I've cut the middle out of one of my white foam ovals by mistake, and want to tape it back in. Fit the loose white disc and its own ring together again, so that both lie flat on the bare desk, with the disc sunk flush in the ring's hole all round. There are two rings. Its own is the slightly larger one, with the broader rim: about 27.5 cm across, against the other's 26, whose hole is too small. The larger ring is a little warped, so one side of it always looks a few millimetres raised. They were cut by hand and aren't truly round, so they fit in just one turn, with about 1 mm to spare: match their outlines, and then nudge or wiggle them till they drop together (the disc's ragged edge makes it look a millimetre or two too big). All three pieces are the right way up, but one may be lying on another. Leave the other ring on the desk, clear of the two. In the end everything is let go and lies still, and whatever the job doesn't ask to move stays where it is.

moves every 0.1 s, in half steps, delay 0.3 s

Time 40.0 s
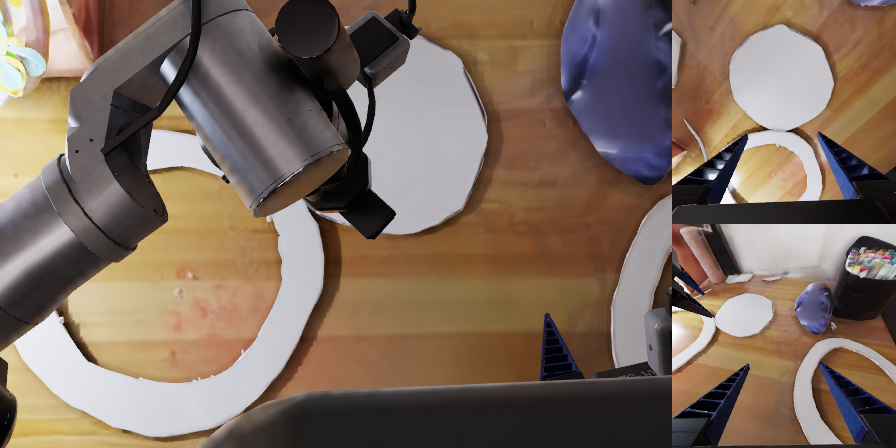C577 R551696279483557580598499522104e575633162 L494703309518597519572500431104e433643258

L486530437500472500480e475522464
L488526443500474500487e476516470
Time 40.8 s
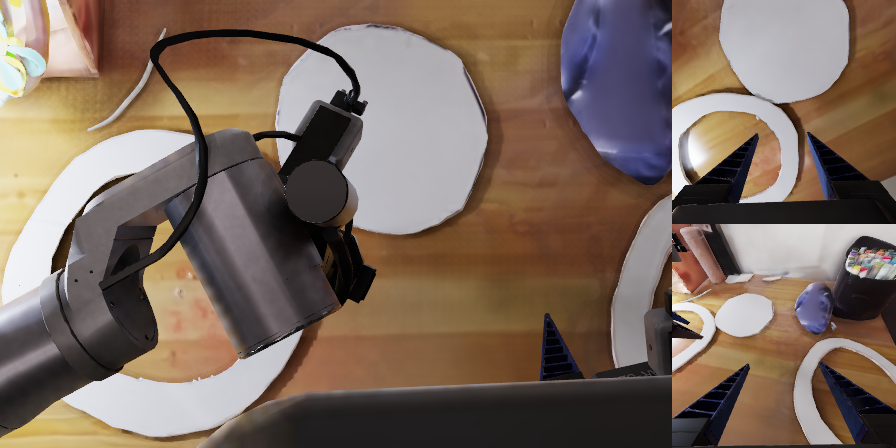C577 R551696279483557580598499522104e575633162 L489712293511597523590500456071e427650247

L497504490500496500500
L499504490500496500500
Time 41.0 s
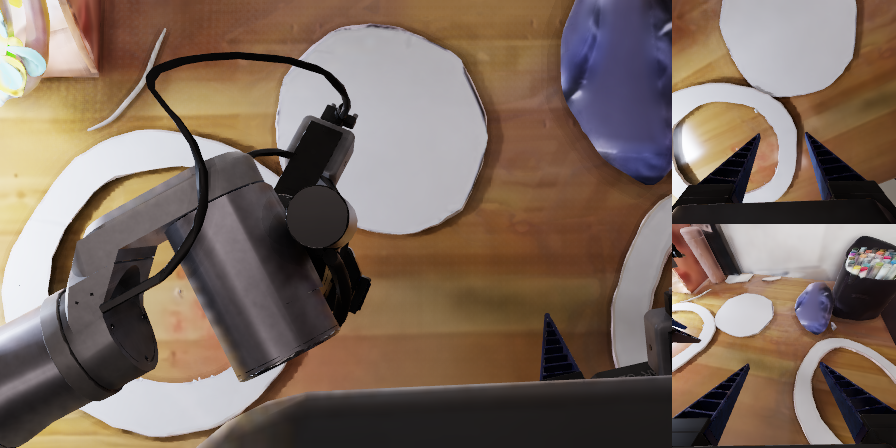C577 R551696279483557580598499522104e575633162 L489713290510597524592500461067e427651245

L497506488500494500500
L497506488
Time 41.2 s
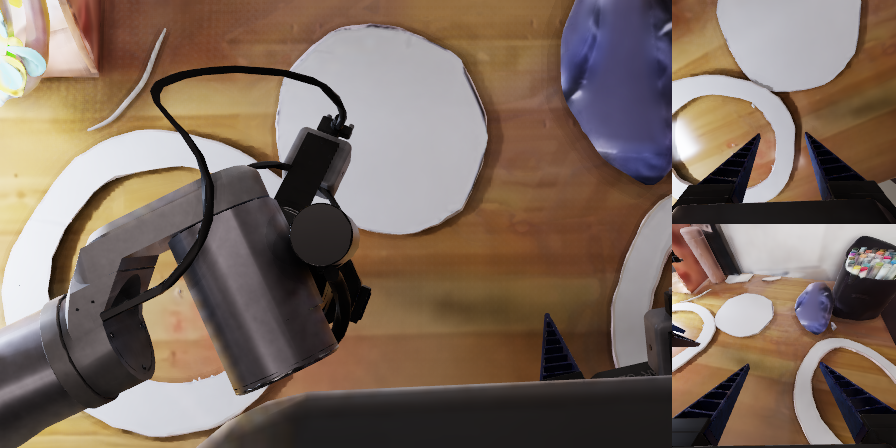C577 R551696279483557580598499522104e575633162 L489713288510597524593500463067e426651245

L499506488500496500500e490494503
L498504494e489490509
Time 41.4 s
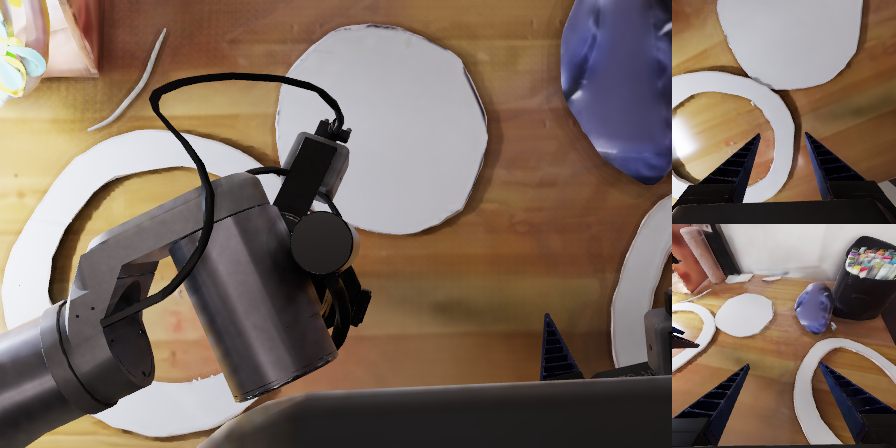C577 R551696279483557580598499522104e575633162 L488714287509597524594500465067e426651245

hold
hold
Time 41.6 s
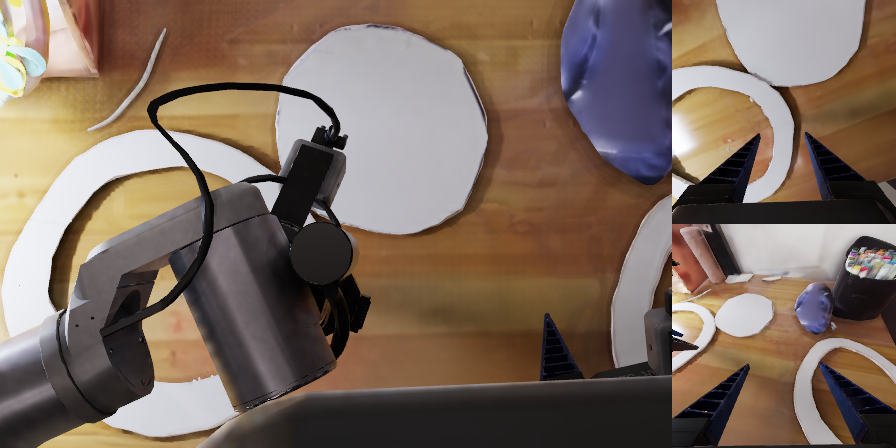C577 R551696279483557580598499522104e575633162 L488715286509597524594500466067e425651244

hold
hold
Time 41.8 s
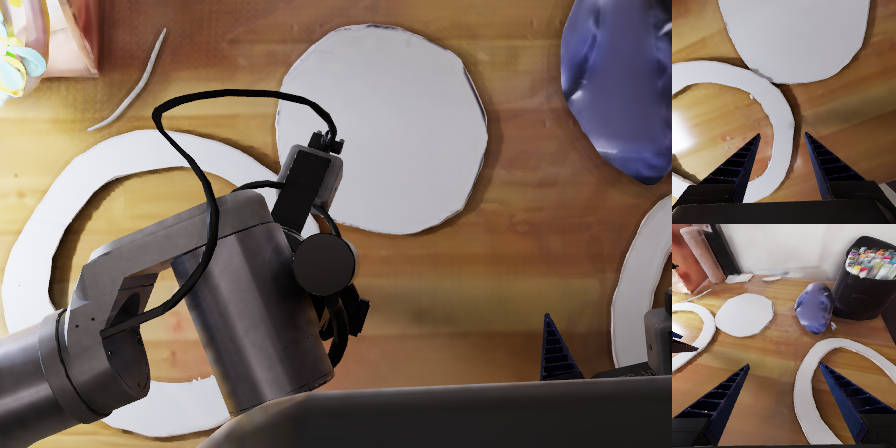C577 R551696279483557580598499522104e575633162 L488715286508597524594500467067e424651245

L500504498
L500510498
L498512498
L498510500
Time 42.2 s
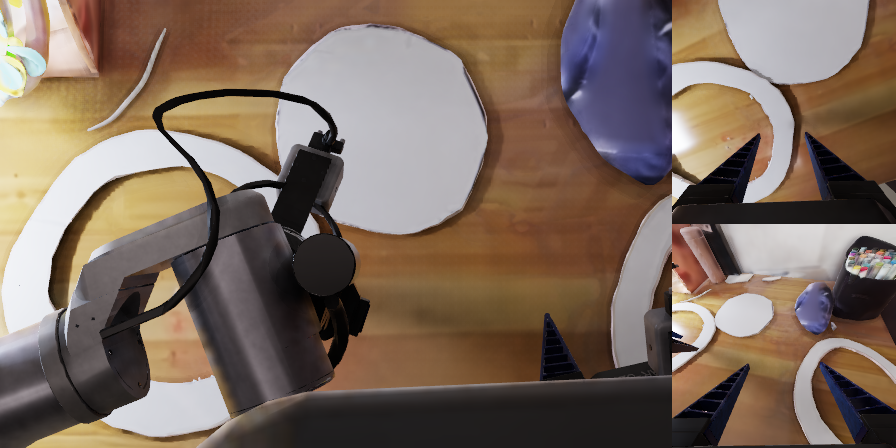C577 R551696279483557580598499522104e575633162 L488715286509597524594500467067e424651245

L498510500
L500512498e495494508
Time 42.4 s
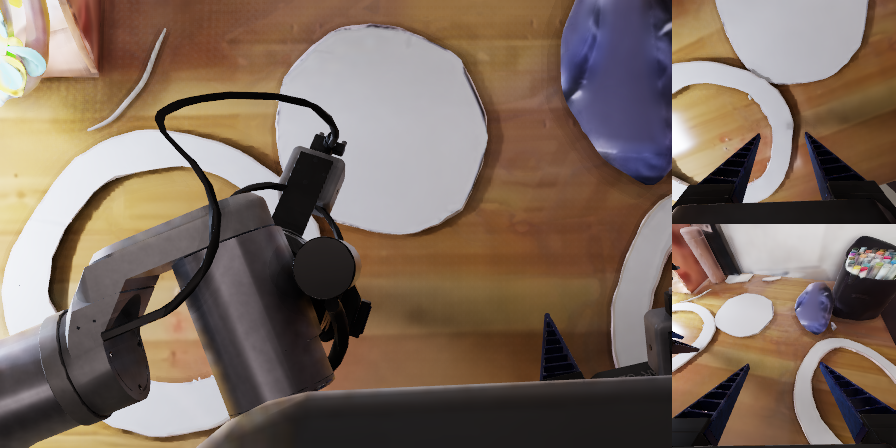C577 R551696279483557580598499522104e575633162 L488716285509597524594500467067e424651245

L500514496e495494508
L498508500
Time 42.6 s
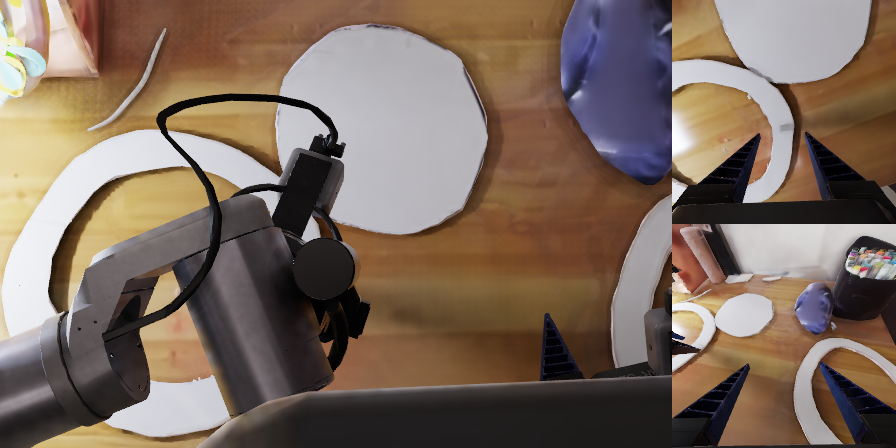C577 R551696279483557580598499522104e575633162 L488717286509597524594500467067e424651245

L498506500
L498508502
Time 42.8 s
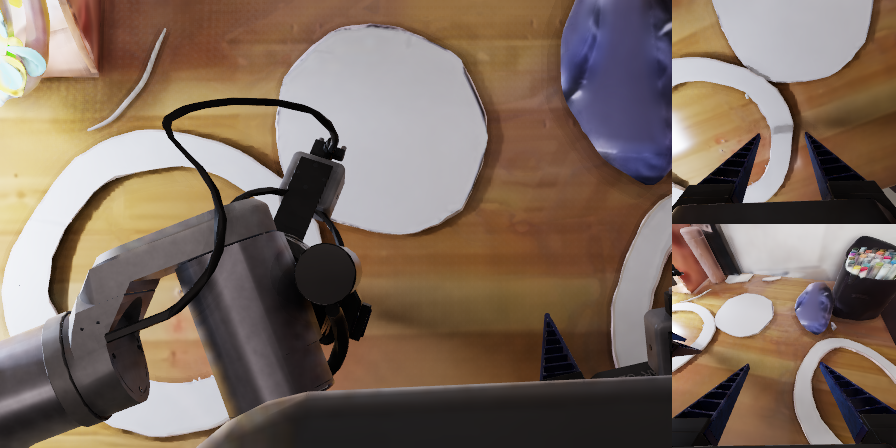C577 R551696279483557580598499522104e575633162 L488718285509597524594499467067e424650245

L498508502
L498508500
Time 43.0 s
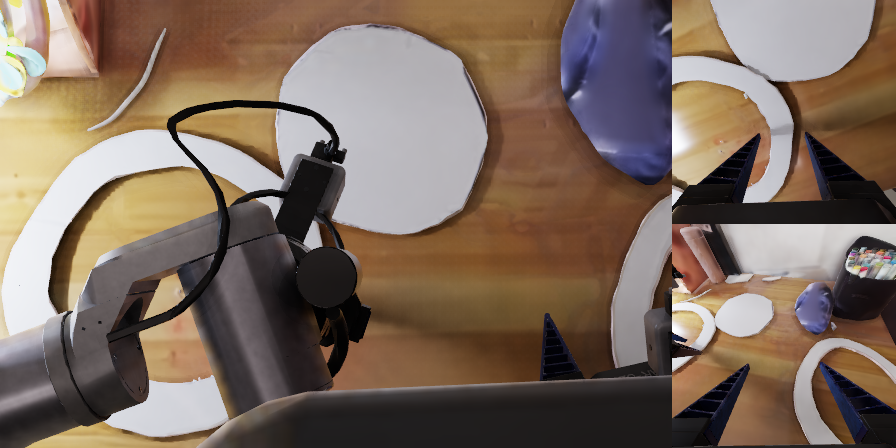C577 R551696279483557580598499522104e575633162 L488719285509597524594500467067e424650245

L498506500
L500506498
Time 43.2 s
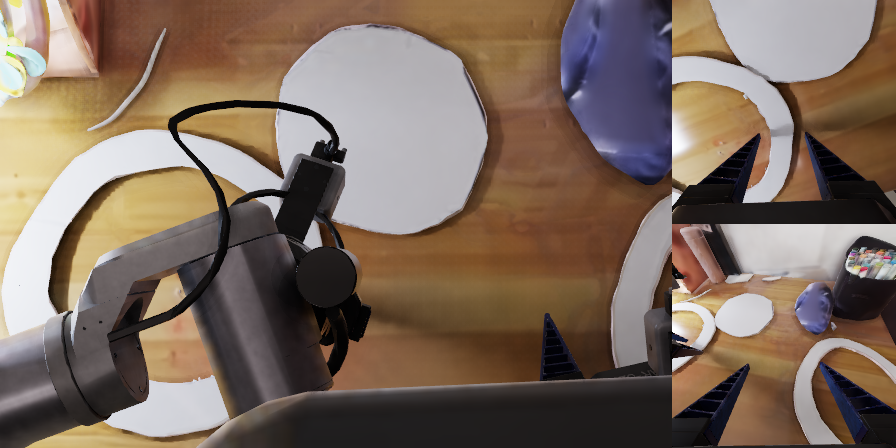C577 R551696279483557580598499522104e575633162 L488719285509597524594500467067e424650245

L500508500
L500508498
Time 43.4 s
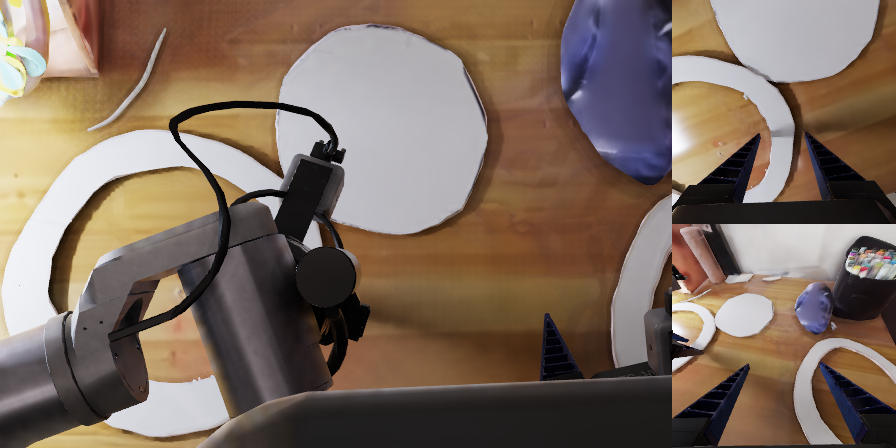C577 R551696279483557580598499522104e575633162 L488720285509597524594500467067e424650245

L500506498
L502506498e498496506
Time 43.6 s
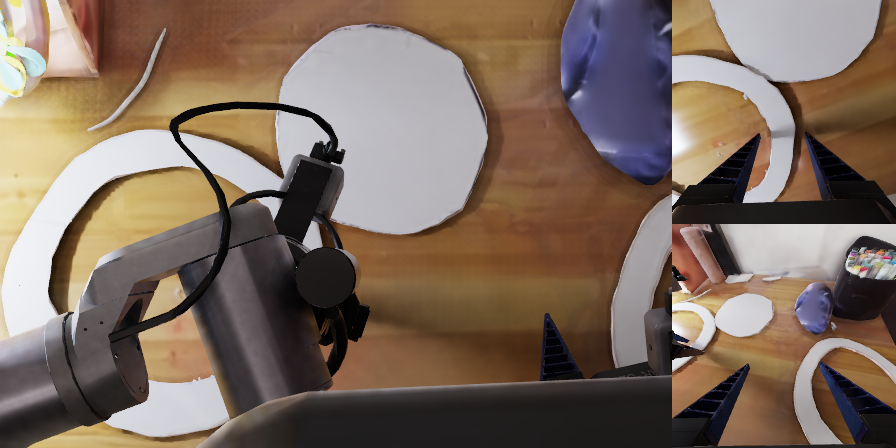C577 R551696279483557580598499522104e575633162 L488720285509597524594500467067e424650245

L500500500
L500500500
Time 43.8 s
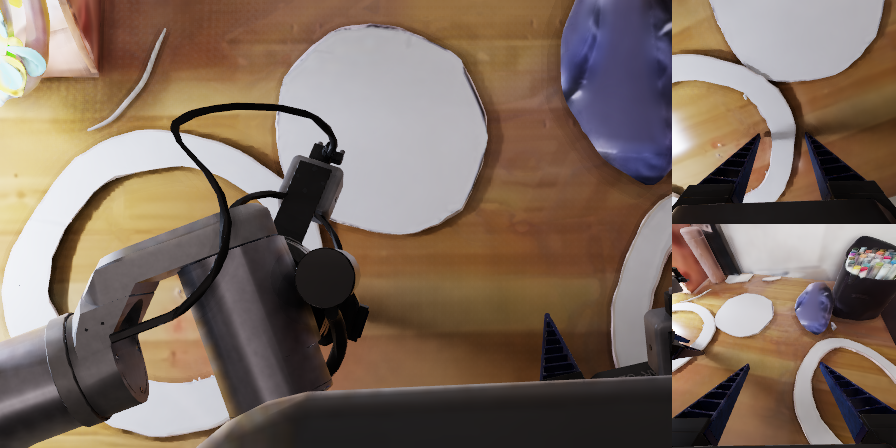C577 R551696279483557580598499522104e575633162 L488721285509597524594500467067e424650245

hold
hold
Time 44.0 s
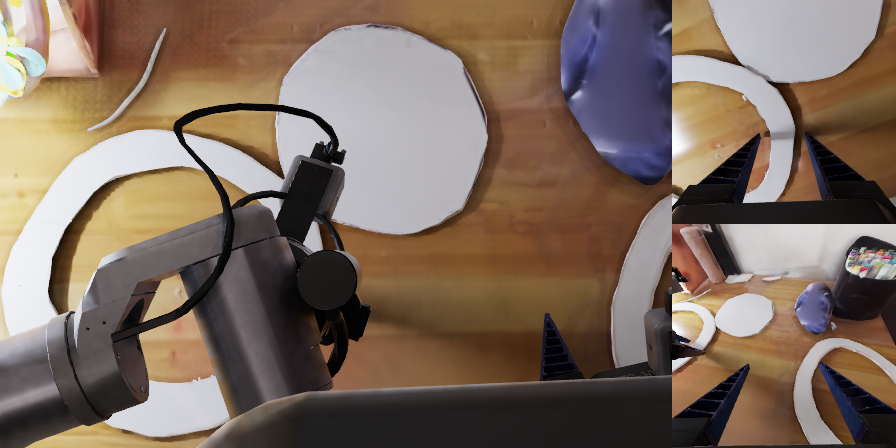C577 R551696279483557580598499522104e575633162 L488721285509597525594500467067e424650246

L500500500500500500460
L500500500500500500460
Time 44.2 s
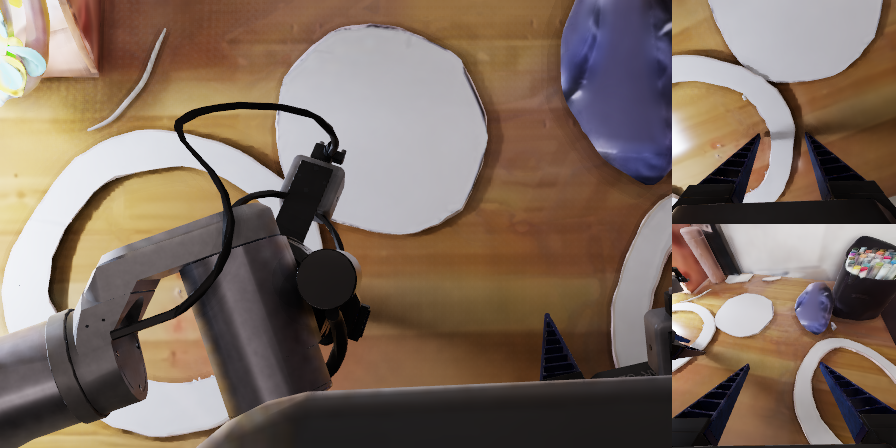C577 R551696279483557580598499522104e575633162 L488721285509597524594500467067e424650246

L500500500500500500460
L500500500500500500467
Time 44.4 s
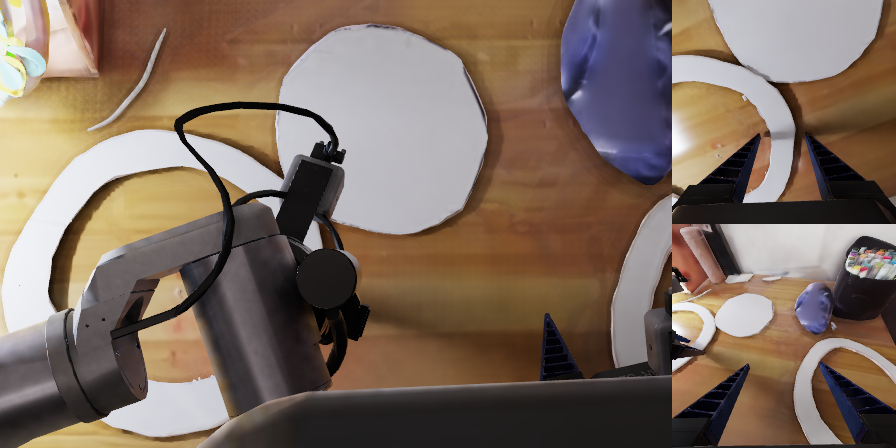C577 R551696279483557580598499522104e575633162 L488721286509597524594500467060e424650246

L500500500500500500468
L500500500500500500468
